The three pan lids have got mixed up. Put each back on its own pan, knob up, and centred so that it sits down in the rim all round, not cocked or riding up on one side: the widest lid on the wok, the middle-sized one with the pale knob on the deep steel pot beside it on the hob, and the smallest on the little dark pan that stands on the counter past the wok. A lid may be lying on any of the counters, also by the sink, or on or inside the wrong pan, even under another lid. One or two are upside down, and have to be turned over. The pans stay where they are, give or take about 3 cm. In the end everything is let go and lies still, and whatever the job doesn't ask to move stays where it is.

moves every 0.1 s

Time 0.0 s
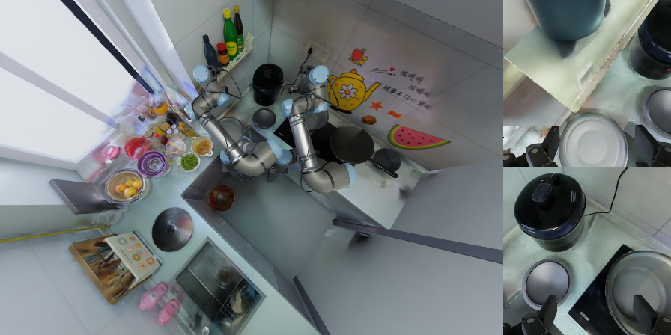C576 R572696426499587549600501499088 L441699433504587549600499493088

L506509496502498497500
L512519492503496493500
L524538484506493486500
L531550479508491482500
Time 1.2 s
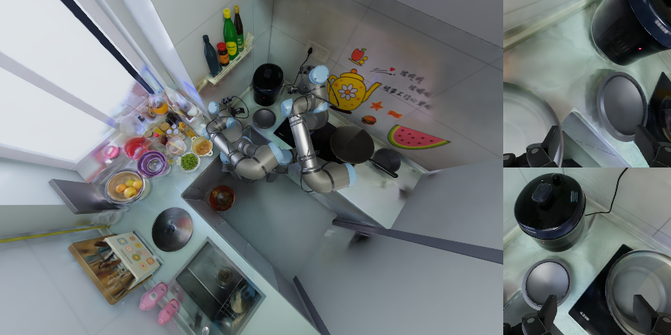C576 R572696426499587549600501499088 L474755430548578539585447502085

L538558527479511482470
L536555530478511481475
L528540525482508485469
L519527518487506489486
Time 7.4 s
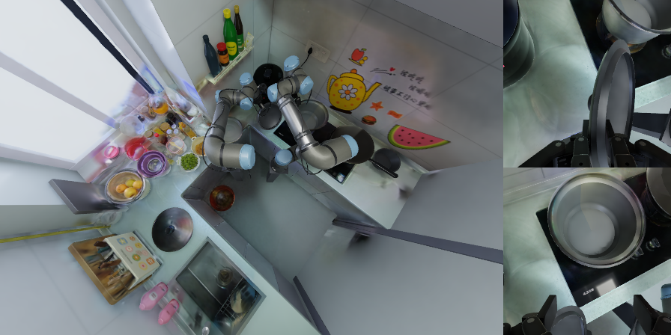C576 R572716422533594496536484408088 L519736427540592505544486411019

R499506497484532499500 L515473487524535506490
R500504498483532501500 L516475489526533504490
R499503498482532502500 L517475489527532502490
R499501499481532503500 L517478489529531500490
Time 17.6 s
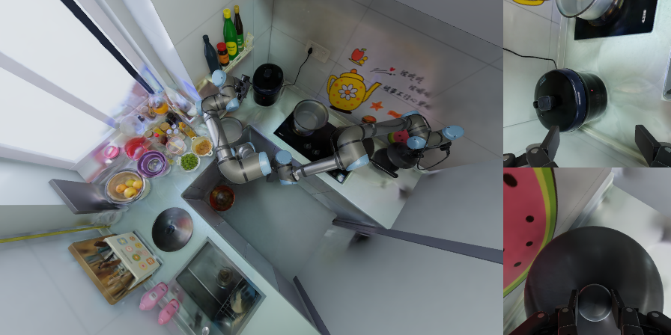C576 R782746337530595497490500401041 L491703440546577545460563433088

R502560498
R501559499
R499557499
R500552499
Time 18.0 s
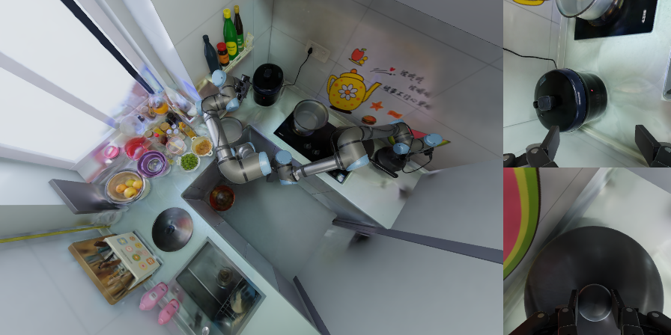C576 R783768337531595497490500401041 L491703440546577545460563433088

R499537499
R499524499
R499511500
R500509500
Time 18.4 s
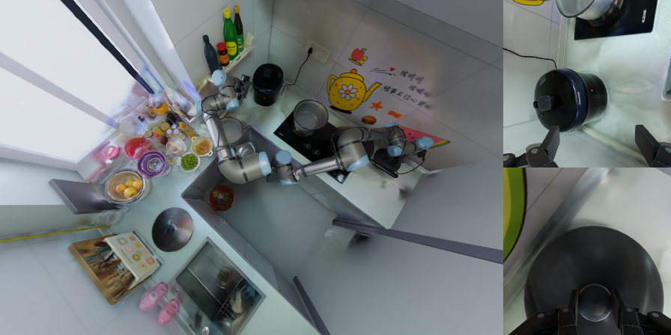C576 R783778337531595497490500401041 L491703440546577545460563433088

R500505499
R500504499
R499502499
R499502499
R499502500
R499502500
R499502499
R499502499
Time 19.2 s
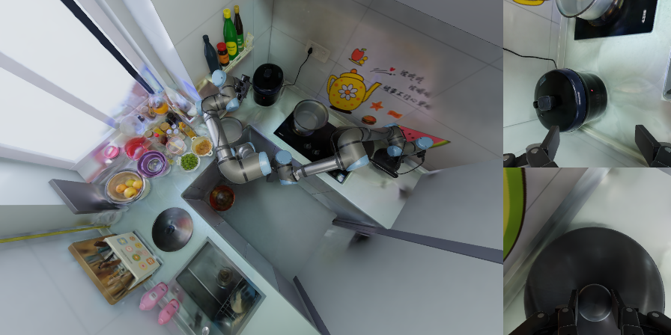C576 R783778337531595497490500401041 L491704440546577545460563433088

R499502500500500501528
R499502500500500501528
R499502500500500501528
R500500500500500500522
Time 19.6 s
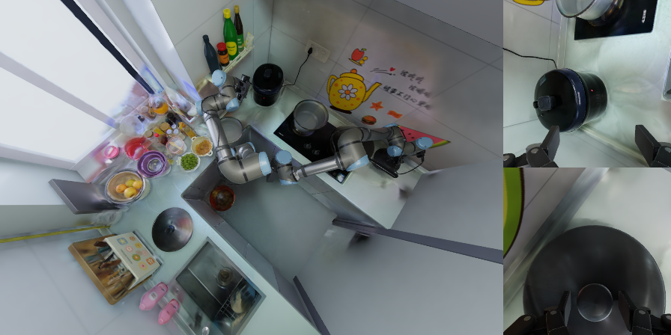C576 R783779337530595497490500401064 L491704440546577545460563433088

R495482501500498500510
R491465502501497501500
R473446508502491504500
R460440513503486506500
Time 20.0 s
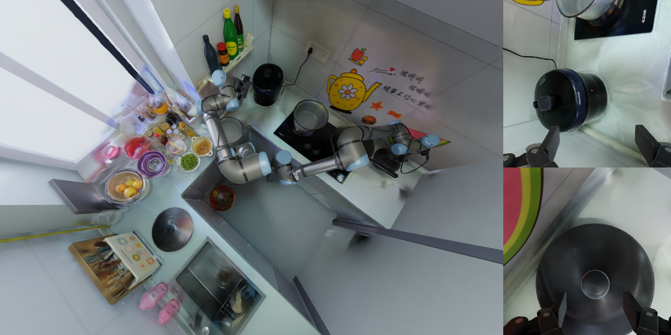C576 R779770338528596500494501400069 L491704440546577545460563433088

R445443518503483507500
R443452520503484506500
R436467524501485506500
R433477527500486505500
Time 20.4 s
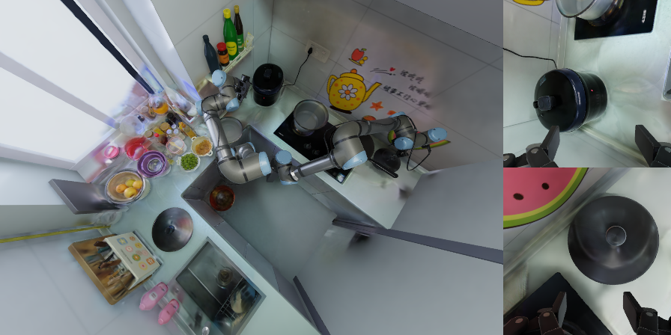C576 R758753345518598508515505401069 L491704440546577545460563433088

R428488530499487505500
R428492531499488505500
R426495532499488505500
R427495531499488505500
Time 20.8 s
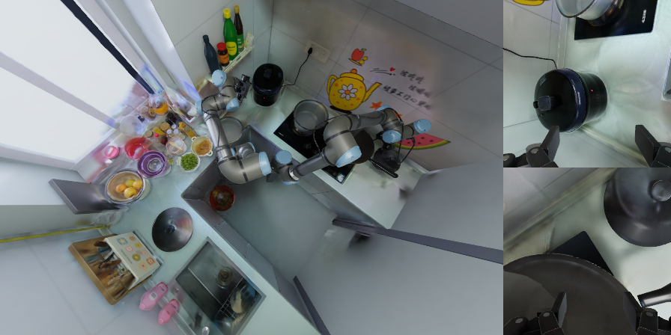C576 R728751358509599508532505405069 L491704440546577545460563433088

R426494530499487505500
R426493530499487505500
R425492530499486505500
R425491529499486505500
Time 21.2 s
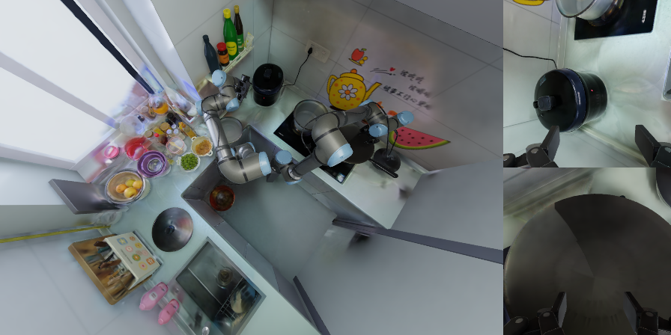C576 R700749369500600508547507412069 L491704440546577545460563433088

R426490528500486505500
R425489527500486505500
R425488527500486506500
R425488527500485506500
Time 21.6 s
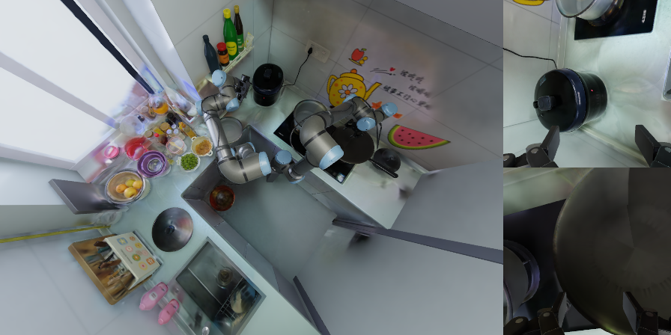C576 R673746379492599507562510422069 L491704440546577545460563433088

R425488527500485506500
R425488526501485505500
R425487526500485506500
R425488526500485506500
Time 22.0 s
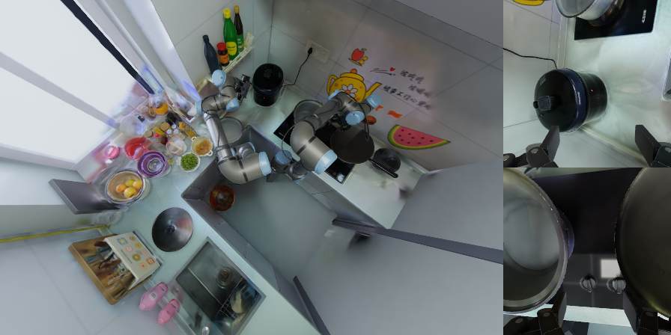C576 R645742389483598504574516435069 L491704440546577545460563433088

R424488526500485506500
R425489526501486506500
R425490525501486506500
R425493524501486507500
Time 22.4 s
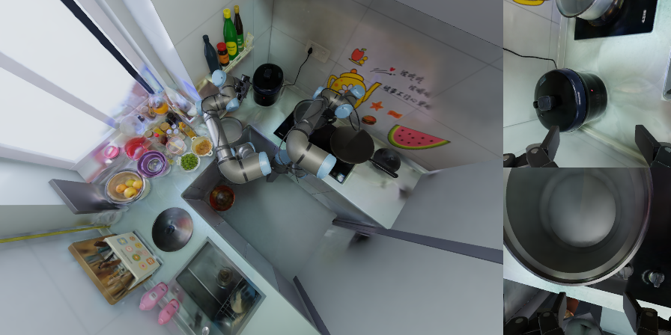C576 R618738399475597501584523450069 L491704440546577545460563433088

R425497522501486507500
R425499521501487508500
R426503520501487508500
R426505519502488509500
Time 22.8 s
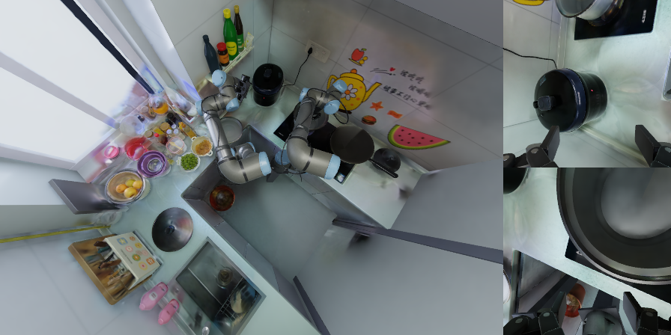C576 R590739407465594497588532465069 L491704440546577545460563433088

R426510518502488509500
R426512516503489510500
R426516515503489510495
R427519514503490511495
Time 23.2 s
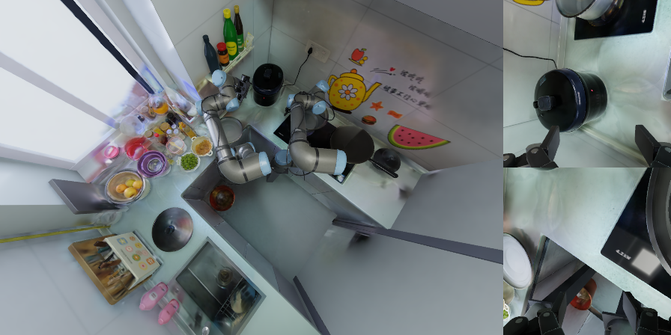C576 R563744413454589495587544479067 L491704440546577545460563433088

R427523512503490511492
R428526511503490512500
R427529510503491512494
R428531509503491513500
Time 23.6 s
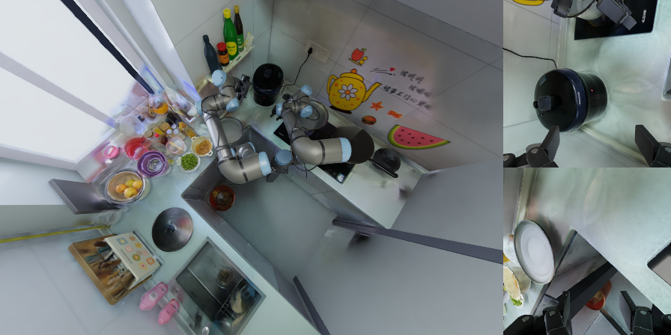C576 R539753417443582492582556491061 L491704440546577545460563433088

R428533508503492513494
R428533508503491514500
R428533509503492513494
R428533508503491513500
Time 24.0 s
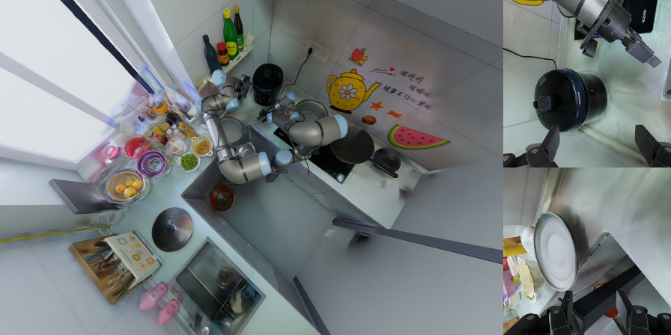C576 R509767421430570488570571503053 L491704440546577545460563433088

R430533508503492512495
R432532507502492513500
R449524506502494510500
R464516504501495507500
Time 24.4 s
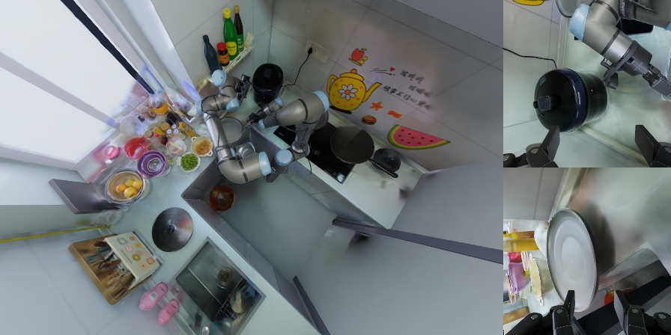C576 R487778423422560483559580512050 L491704440546577545460563433088

R483506503501498502500
R492502501
hold
hold
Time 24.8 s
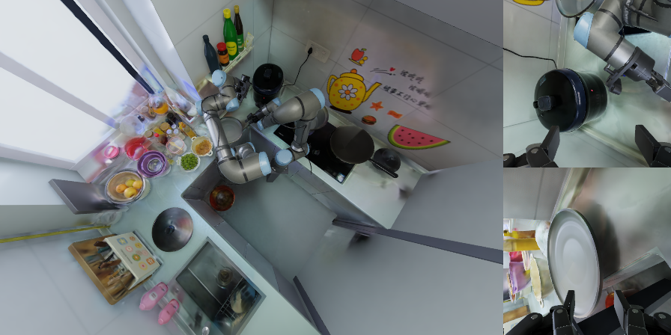C576 R484779424421559483558581512050 L491704440546577545460563433088

hold
R495506499499500504500
R491513497498501508500
R482527492496502514500
R477535489495503517500
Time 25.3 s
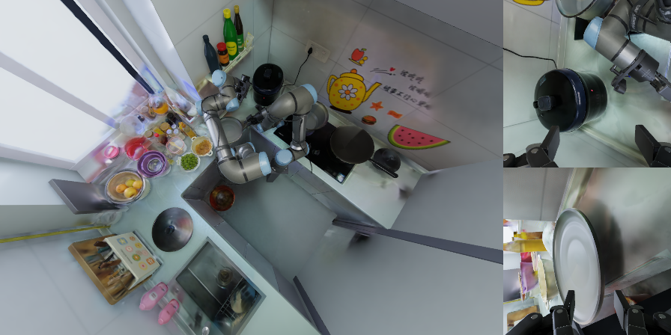C576 R480785422414548483547587510050 L491704440546577545460563433088

R472530488496502513500
R471518491498501506500
R471507494
R472508495
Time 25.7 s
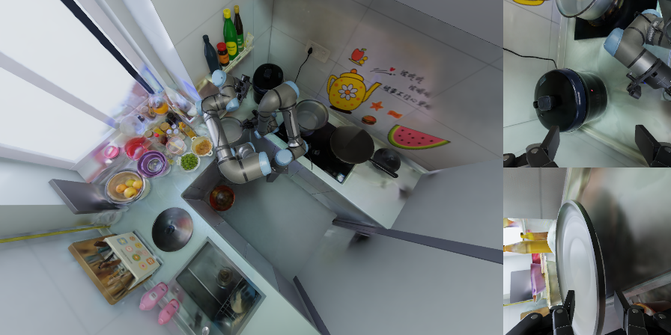C576 R469791419410541483540591507050 L491704440546577545460563433088

R479506497
R485504498
R494502499
R497501499
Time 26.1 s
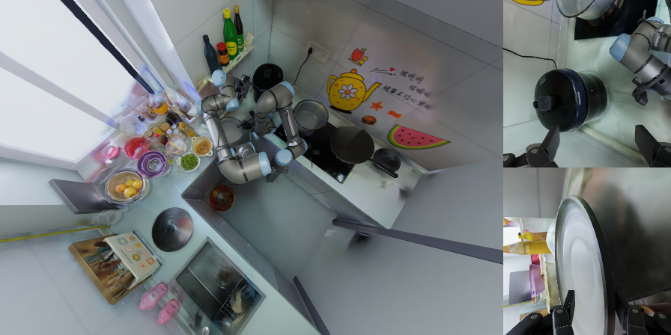C576 R464792418410541483540591507050 L491704440546577545460563433088

hold
hold
R500501500500500500460
R500501500500500500460
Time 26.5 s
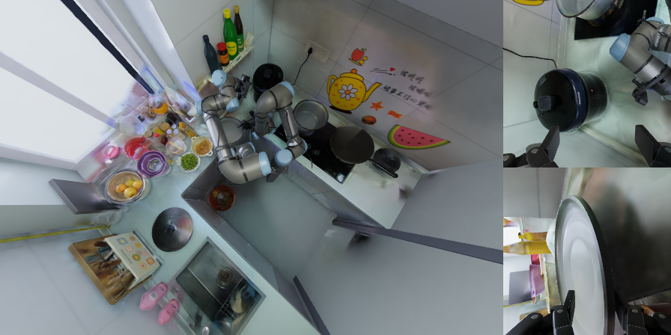C576 R464792418410541483540591507042 L491704440546577545460563433088

R500501500500500500460
R500500501500500500467
R500500501500500500475
R500500500500500500475
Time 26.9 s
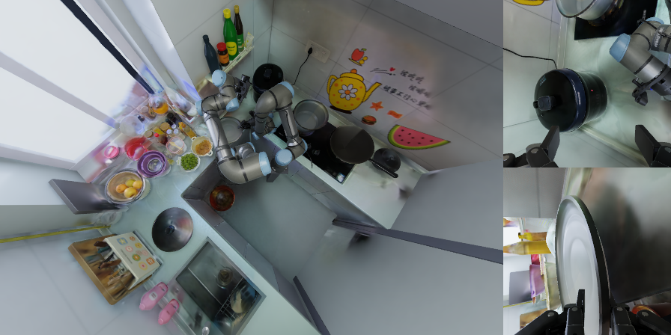C576 R464792418410541483540591507026 L491704440546577545460563433088

R500500500500500500475
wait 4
R501494501
R503487501500500499490
R505472502501500497490
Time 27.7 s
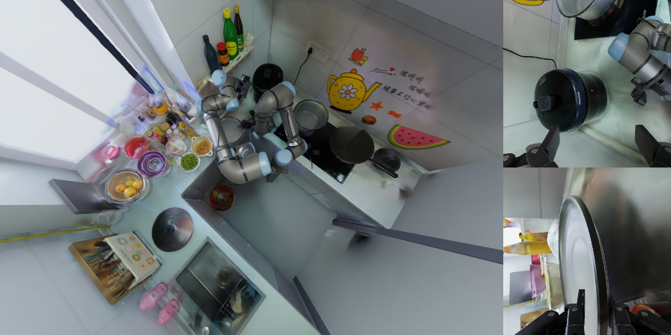C576 R465791418410541483541591506025 L491704440546577545460563433088

R507462502502500497490
R507457503502500497490
R508458503502500497478
R506467502501500497478
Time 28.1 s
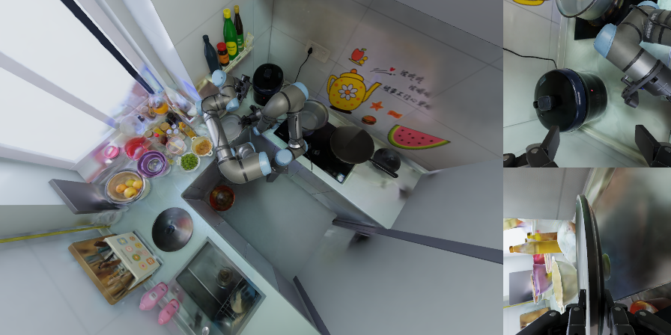C576 R468776419413546483545589508022 L491704440546577545460563433088

R504476501501500498478
R502490501
R501495501
hold
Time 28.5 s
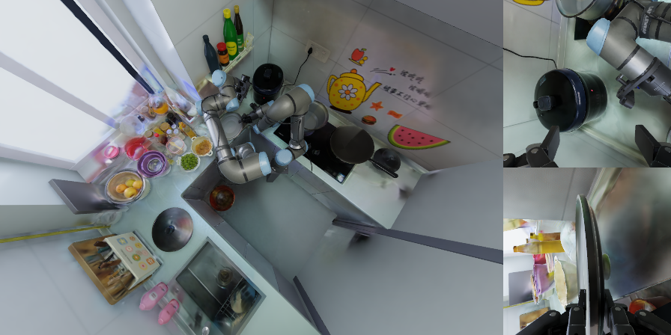C576 R469772420413547484547588508022 L491704440546577545460563433088

hold
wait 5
R508492502501500497490
R516485503502500494490
R534469508503501488490
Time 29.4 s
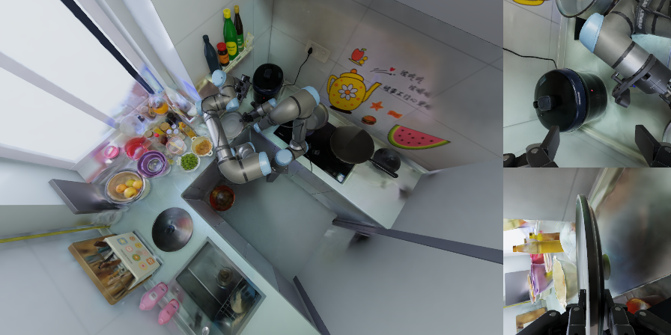C576 R472768421416552484551586509022 L491704440546577545460563433088

R546460510503501483490
R555450513504501481490
R555451512504500480490
R554453511502504480490
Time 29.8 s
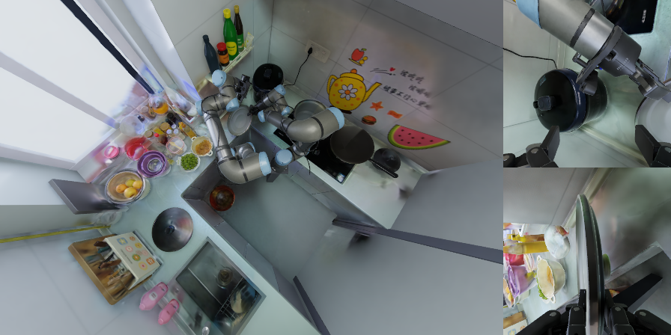C576 R492751425431571488570570512022 L491704440546577545460563433088

R552456510500507480490
R549460509496513481490
R547462509494517481490
R544466508491524481490
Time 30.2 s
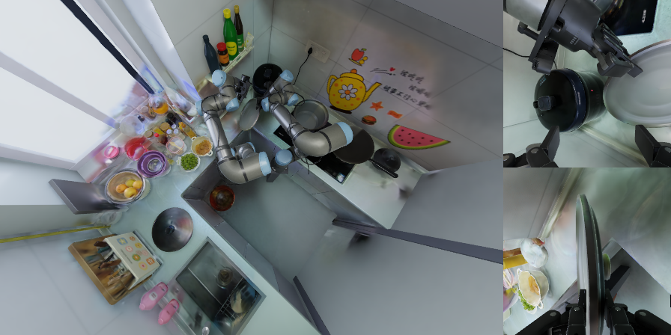C576 R510736428449586494586551495022 L491704440546577545460563433088

R543469507490528481490
R540473505488534483490
R538475504488536484490
R534478504487538486490
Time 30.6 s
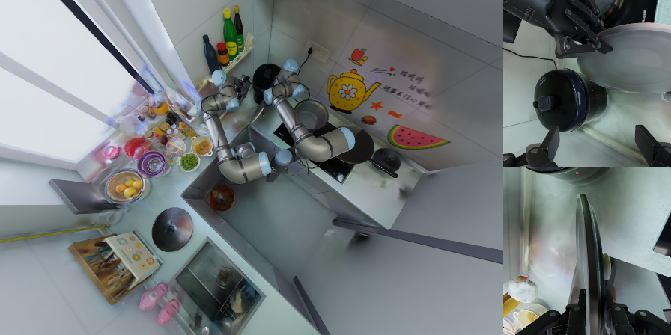C576 R523726430465594498585531458022 L491704440546577545460563433088

R531479504487538488490
R528483503488539491490 L505500500496495498500
R525486502488540493490 L510500501493490495500
R522489502489541496490 L521500501486479490500
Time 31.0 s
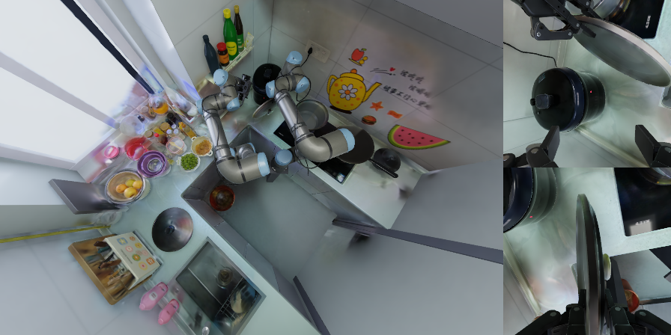C576 R534719431476597497551510414022 L493704440545578544469560426088

R520490503489542497490 L527501500481472487500
R519491503490542498490 L532501499477468483500
R519491502490542498490 L530502499477469482500
R518492502490541499490 L529502499477470479500
